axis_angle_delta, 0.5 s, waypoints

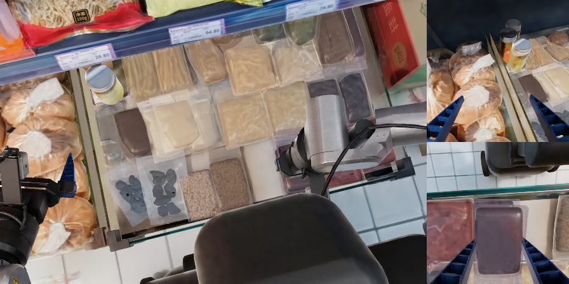R 219 -197 65, -8 1 -100, 4 100 1, 61. L 342 312 214, 79 -22 -57, -28 -96 -2, 101. Camera 142 19 1099, 17 -4 -98, -24 -97 0

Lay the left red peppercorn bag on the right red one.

right position: -0.2 -1.0 -1.8; rotation: -0.25 0.32 -0.91 0.2; gripper: 3.5
